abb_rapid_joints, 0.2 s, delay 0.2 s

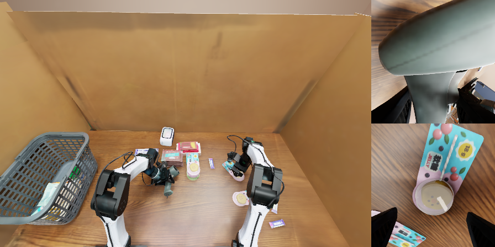R joints -14 123 97 -65 0 -64, 399 -352 67, 1 -1 -100, 75 -67 1, 87. L joints -11 110 71 -51 40 -16, 311 75 81, -13 -62 -77, 15 -78 60, 50. Camera -45 -14 913, 71 0 -71, 1 -100 1
T_ROB_R: MoveAbsJ [-14.5,122.7,96.8,-65.1,-0.1,-64.1], vmax, fine, tool0;
T_ROB_R: g_MoveTo 86.9;
T_ROB_L: MoveAbsJ [-10.9,110.2,70.5,-50.9,39.5,-16.4], vmax, fine, tool0;
T_ROB_L: g_MoveTo 49.5;

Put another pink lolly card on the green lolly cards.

T_ROB_R: MoveAbsJ [-15.3,123.8,96.5,-65.0,-0.3,-64.0], vmax, fine, tool0;
T_ROB_R: g_MoveTo 87.2;
T_ROB_L: g_MoveTo 42.5;
